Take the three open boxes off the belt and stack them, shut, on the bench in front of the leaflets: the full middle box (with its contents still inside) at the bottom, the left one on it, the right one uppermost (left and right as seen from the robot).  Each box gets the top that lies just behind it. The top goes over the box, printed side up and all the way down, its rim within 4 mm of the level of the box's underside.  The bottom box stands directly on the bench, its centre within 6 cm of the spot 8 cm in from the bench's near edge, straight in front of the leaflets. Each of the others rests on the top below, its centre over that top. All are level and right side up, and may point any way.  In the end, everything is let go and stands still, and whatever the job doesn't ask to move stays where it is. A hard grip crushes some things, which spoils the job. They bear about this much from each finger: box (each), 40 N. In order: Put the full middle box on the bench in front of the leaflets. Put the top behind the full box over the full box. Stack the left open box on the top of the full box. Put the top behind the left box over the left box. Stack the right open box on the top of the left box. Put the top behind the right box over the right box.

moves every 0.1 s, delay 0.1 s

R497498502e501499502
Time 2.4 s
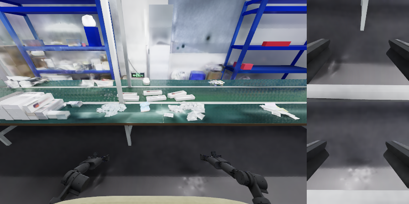C532 R605701373501567574600500498078e605644238 L399703371501569572600497502079e393645238 E500532

R490493507500498502500e504499508 L497496502
R478485514499494504500e506498518 L498496502
R467476520498492505500e509496528 L498496502
R459468523498490506500e512493536 L497496502
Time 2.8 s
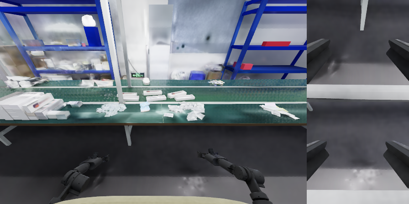C532 R595696378493568573600506505078e607643246 L399703371501569572600497502079e393645238 E500532

R453461522497487506500e515490542 L497496502
R449455518496484505500e517485548 L498497501
R449450512495482504500e518479551 L499498501
R453446503494481502500e520473553
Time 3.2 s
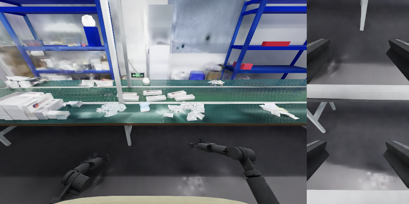C532 R573678386471571564595515526078e614637264 L399703371501569572600497502079e393645238 E500532

R461445493493480499500e521467553
R471446483492479496500e522461552
R483447474491480493500e522455549
R497449466490481490500e522450544
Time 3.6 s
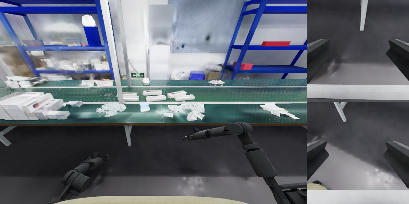C532 R560656379459580544584515552078e622621285 L399703371501569572600497502079e393645238 E500532

R511452461490482487500e522447538
R525454458490484486500e522445532
R536455456490486485500e522444525
R543456456491489484500e521445518
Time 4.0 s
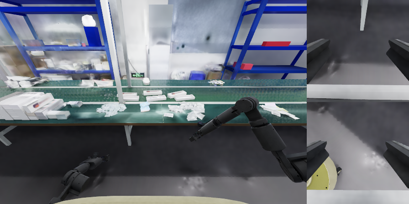C532 R568637361468592521572509569078e631599299 L399703371501569572600497502079e393645238 E500532

R547458457491491483500e519448513
R549460459491493484500e516452508
R547462462492494486500e515458503
R542467466494496488500e514465500
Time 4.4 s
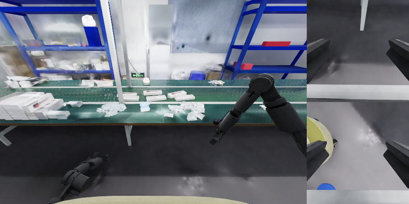C532 R588620343489599506566502575078e638580304 L399703371501569572600497502079e393645238 E500532

R535473472495497491500e511473498
R526480480496498493500e508480498
R515488488498499496500e504488499
R505495495e502496499
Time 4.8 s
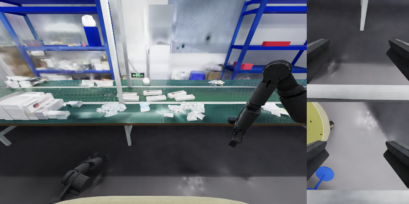C532 R599611335500600501564500577078e641571304 L399703371501569572600497502079e393645238 E500532

R501499498
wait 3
B505498504
B509496508
B514494511
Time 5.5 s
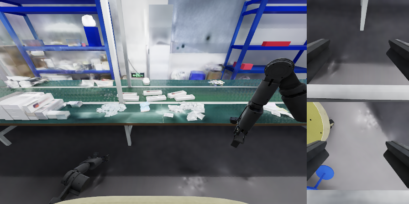C532 R599611335500600500564500577078e641570305 L398703372501569572600497502079e394645238 E500532

B517492512
B517491512
B517491512
B517491512
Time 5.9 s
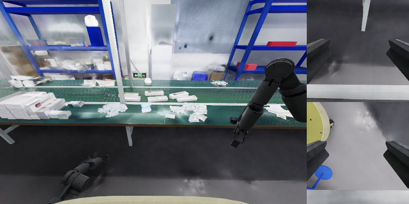C532 R601611337500600500563500577078e643569306 L400702372501569572600497503079e395644239 E500532

B517491512
B518491512
B518491513
B518492513
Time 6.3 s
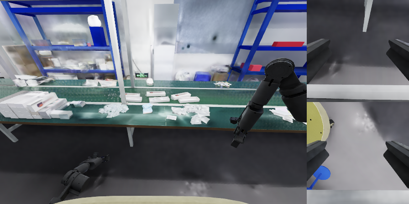C532 R599611339500600500564500577078e641570308 L398703375501569572600497502079e393645242 E500532

B517492513
B517492513
B517491512
B517491512
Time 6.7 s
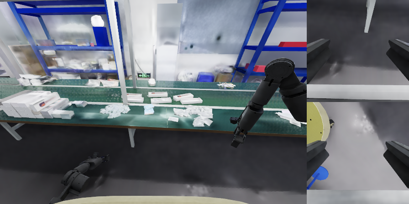C532 R600611337500600500563500578078e643569307 L399702372500569572600497503079e395644239 E500532

B518491512
B518491512
B517491513
B517491513
